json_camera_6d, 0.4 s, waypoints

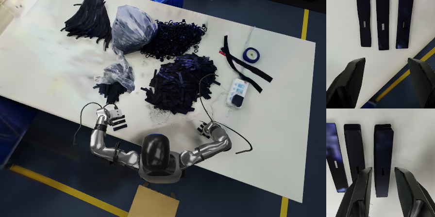R 278 165 1112, 1 33 94, -67 70 -24, 25. L -332 78 1072, 2 32 95, 30 90 -32, 50. Camera 1133, -1 -32 -95
{"right": {"position": [0.278, 0.165, 1.112], "rotation": [0.745, 0.626, -0.232, -0.667, 0.704, -0.241], "gripper": 0.025}, "left": {"position": [-0.332, 0.078, 1.072], "rotation": [0.955, -0.285, 0.078, 0.295, 0.902, -0.316], "gripper": 0.050}}

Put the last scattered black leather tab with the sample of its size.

{"right": {"position": [0.279, 0.166, 1.112], "rotation": [0.746, 0.623, -0.237, -0.666, 0.705, -0.244], "gripper": 0.026}, "left": {"position": [-0.332, 0.078, 1.073], "rotation": [0.955, -0.286, 0.079, 0.295, 0.902, -0.316], "gripper": 0.050}}
